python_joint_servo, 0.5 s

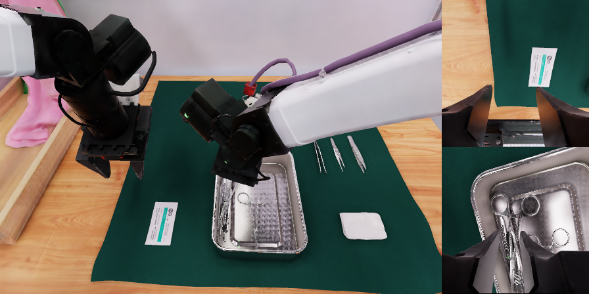R joints 52 106 65 -22 32 62, 303 -23 54, 65 -3 -76, -25 -95 -18, 27. L joints -30 87 65 -53 -9 -28, 255 168 116, 30 0 -95, -1 -100 0, 56. Camera -69 -10 494, 71 2 -70, 2 -100 -1
right.servo_j([0.905, 1.847, 1.136, -0.385, 0.567, 1.080])
right.gripper.move(0.027)
left.servo_j([-0.529, 1.510, 1.130, -0.920, -0.159, -0.494])
left.gripper.move(0.056)

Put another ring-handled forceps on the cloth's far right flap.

right.servo_j([0.899, 1.881, 1.101, -0.311, 0.552, 1.078])
